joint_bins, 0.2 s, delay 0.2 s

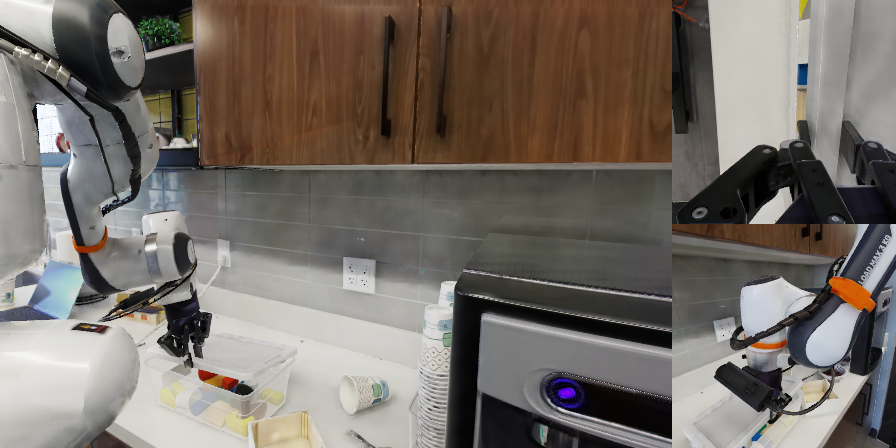R joints 41 -1 -7 -148 -17 150 132, 386 257 156, 13 -5 -99, 98 12 13, 25. Camera -71 -420 562, 84 53 -12, 54 -84 2

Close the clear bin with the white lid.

128 128 127 124 134 136 122 0
